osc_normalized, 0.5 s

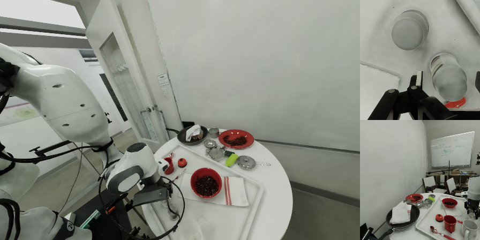R 354 -79 54, 0 1 -100, -76 65 1, 63. Camera 304 -470 592, 55 74 -38, 71 -66 -25

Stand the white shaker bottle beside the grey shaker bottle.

[0.016, -0.006, 0.414, 0.000, 0.000, 0.000, -0.52]
